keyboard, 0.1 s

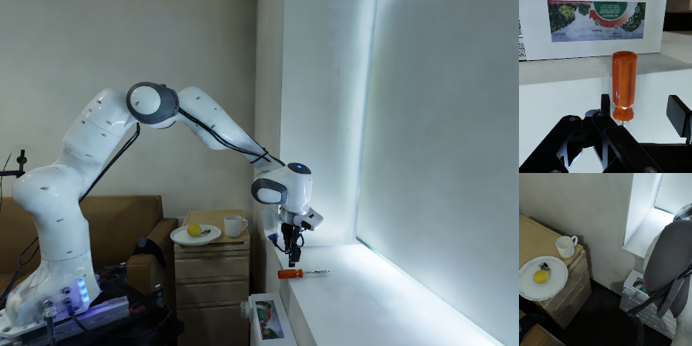R 105 414 833, -2 95 30, -12 -30 95, 58. Camera 496, 0 14 99, 100 0 0

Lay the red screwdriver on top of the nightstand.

> x1
